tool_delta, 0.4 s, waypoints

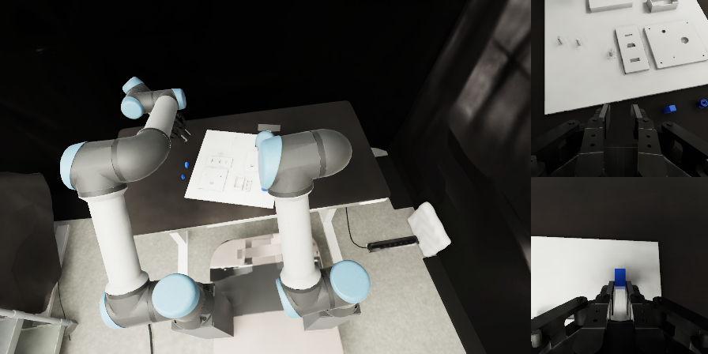R -3 1039 825, 6 82 57, 100 -1 -10, 12. L -384 969 837, 54 82 -20, -35 0 -94, 25. Camera 1076, -2 85 53, 100 2 0

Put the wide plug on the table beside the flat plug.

R508440431529500457488 L586500568500500500501
